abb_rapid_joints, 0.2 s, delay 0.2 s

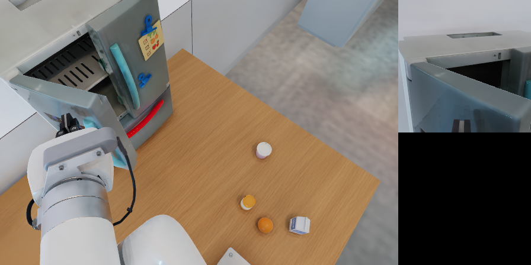R joints -35 -46 29 46 -5 20 28, 467 -8 549, 87 -37 -34, -40 -92 -1, 0. Camera 158 -2 952, 29 -33 -90, -74 -68 1
MoveAbsJ [-34.7,-45.9,29.1,46.5,-5.1,20.4,27.6], vmax, fine, tool0;
g_MoveTo 0.0;

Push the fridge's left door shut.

MoveAbsJ [-38.0,-38.9,26.8,48.8,-6.5,16.3,24.6], vmax, fine, tool0;
